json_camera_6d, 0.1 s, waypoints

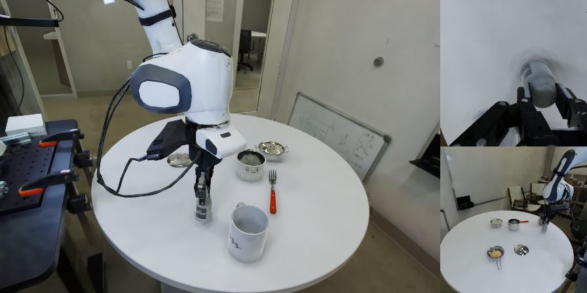R -38 122 556, -7 85 52, 12 -51 85, 31. Camera 475, 6 -86 -51
{"arm": {"position": [-0.038, 0.122, 0.556], "rotation": [-0.990, -0.124, 0.067, 0.122, -0.506, 0.854], "gripper": 0.031}}

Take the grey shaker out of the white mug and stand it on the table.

{"arm": {"position": [-0.031, 0.133, 0.562], "rotation": [-0.990, -0.116, 0.075, 0.124, -0.506, 0.854], "gripper": 0.000}}
